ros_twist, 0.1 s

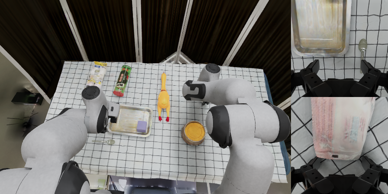R 595 -260 7, -1 0 -100, -61 -79 0, 85. L 388 254 115, 0 0 -100, -100 7 0, 85. Camera 50 30 1077, 46 2 -89, 4 -100 -1

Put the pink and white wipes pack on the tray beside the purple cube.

right_twist: {linear: {x: 0.000, y: 0.000, z: 0.000}, angular: {x: 0.01, y: -0.01, z: 0.03}}
right_gripper: {position: 0.070}
left_twist: {linear: {x: -0.004, y: 0.109, z: 0.019}, angular: {x: 0.00, y: 0.00, z: 0.00}}
left_gripper: {position: 0.085}
